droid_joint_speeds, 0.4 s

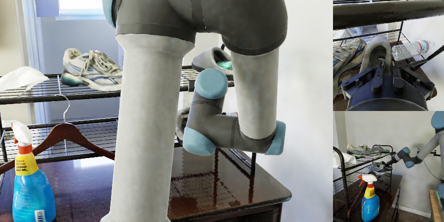R joints -213 -73 124 -188 -75 -14, 619 -170 191, 73 -17 -66, -23 -97 0, 20. Camera -365 162 588, 92 -21 -32, -22 -98 0

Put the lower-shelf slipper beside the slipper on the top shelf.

[-0.02, -0.12, 0.03, 0.09, 0.01, -0.01, 1.00]
